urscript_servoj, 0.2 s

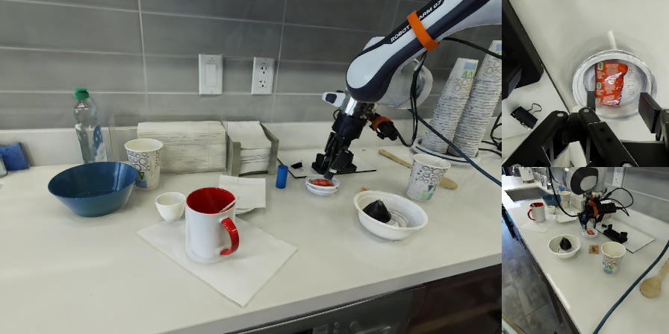R joints -33 23 20 -119 4 148 -64, 607 -121 57, 15 13 -98, -73 68 -2, 44. Camera 217 506 395, 67 -60 -44, -64 -77 8
servoj([-0.5817, 0.4036, 0.3500, -2.0746, 0.0618, 2.5751, -1.1243])
rq_move(122)

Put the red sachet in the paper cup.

servoj([-0.5901, 0.4453, 0.3554, -2.0639, 0.0567, 2.6010, -1.1674])
rq_move(123)
